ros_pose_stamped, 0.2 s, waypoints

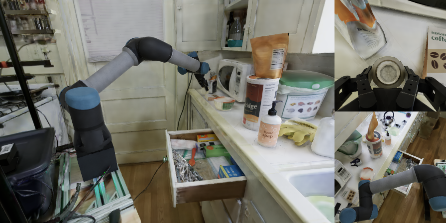R 875 317 55, 41 -9 -91, -23 -97 0, 55. Camera 11 -694 384, 42 83 -37, 88 -47 -4
pose: {position: {x: 0.8754, y: 0.3173, z: 0.0552}, orientation: {x: 0.970, y: -0.112, z: 0.213, w: 0.022}}
gripper: {position: 0.0546}

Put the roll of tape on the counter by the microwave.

pose: {position: {x: 0.8754, y: 0.3173, z: 0.0515}, orientation: {x: 0.970, y: -0.111, z: 0.213, w: 0.022}}
gripper: {position: 0.0143}
